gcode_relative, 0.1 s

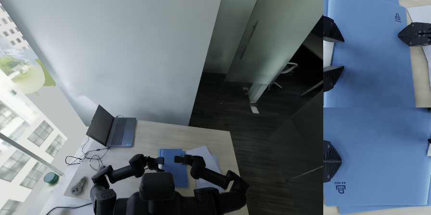R 384 -237 21, 27 11 -96, 96 -10 26, 0. L 336 -51 35, 13 -50 -85, -98 4 -17, 45. Camera -80 -13 1254, 67 -3 -74, -4 -100 1

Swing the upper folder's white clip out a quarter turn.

T1 G91 G1 X-0.5 Y0.1 Z0.1
T2 G91 G1 X0.9 Y7.7 Z-1.0 A-0.3 B0.0 C-0.5 S44.6
